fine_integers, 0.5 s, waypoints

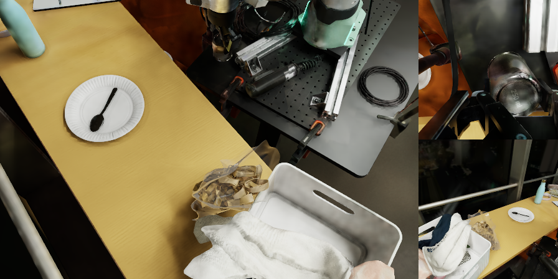R 247 -204 91, -6 -1 -100, 32 95 -3, 55. Camera 851 221 919, -36 -28 -89, -61 79 0
24680,-20413,9115,-5005,-30412,359,5475

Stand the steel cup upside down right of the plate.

24725,-19299,12501,-5718,-30975,56,1459
